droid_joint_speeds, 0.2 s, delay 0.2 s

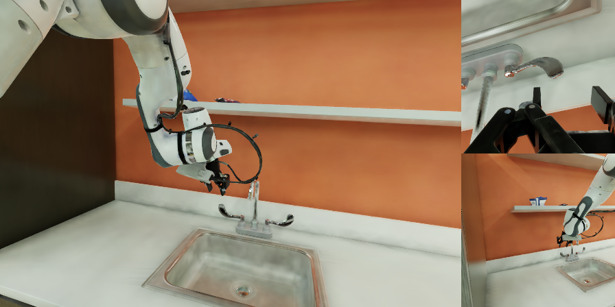R joints -13 29 5 -113 -23 171 27, 727 -71 178, 48 -8 -87, 25 97 5, 57. Camera -76 -352 454, 95 28 -15, 29 -96 5

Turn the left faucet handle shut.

[0.10, -0.12, -0.09, -0.07, -0.10, -0.02, 0.11, 0.00]
